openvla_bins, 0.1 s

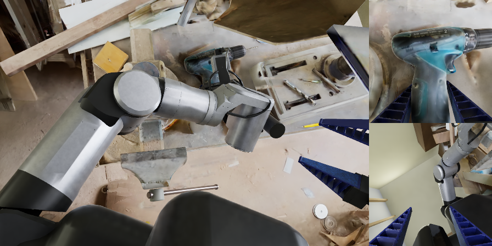R 167 26 394, -88 -38 28, -8 70 71, 70. L 80 -111 902, -20 -41 89, 97 -20 13, 57. Camera 859, 11 -22 -97

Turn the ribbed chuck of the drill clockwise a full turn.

128 128 128 128 128 128 174 127 128 130 128 128 128 38
